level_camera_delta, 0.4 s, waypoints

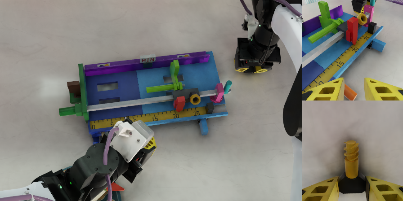R 286 846 472, -1 100 -3, 100 1 -4, 27. L 17 766 254, 63 40 67, 73 0 -68, 22. Camera 859, 4 91 41, 100 -4 0

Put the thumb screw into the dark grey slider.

R503496501502498499473 L500500500500500500499
